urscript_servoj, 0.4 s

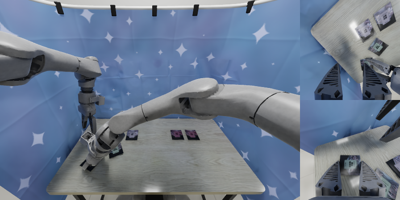R joints 13 9 -112 -84 112 -28 -31, 236 337 17, 23 52 -83, 91 -41 0, 85. L joints -38 35 131 -67 -54 76 -59, 361 384 113, -20 14 -97, -57 -82 0, 95. Base. Camera -120 23 597, 87 -1 -50, -1 -100 0
servoj([0.2252, 0.1533, -1.9514, -1.4651, 1.9490, -0.4876, -0.5375]) # right
rq_move(75) # right
servoj([-0.6583, 0.6105, 2.2858, -1.1719, -0.9353, 1.3213, -1.0351]) # left
rq_move(53) # left
set_base([0.000, 0.000, 0.0000])

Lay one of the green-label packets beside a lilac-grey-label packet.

servoj([0.2483, 0.1289, -1.9356, -1.5008, 1.9641, -0.5012, -0.5453]) # right
rq_move(80) # right
rq_move(49) # left
set_base([0.000, 0.000, 0.0003])
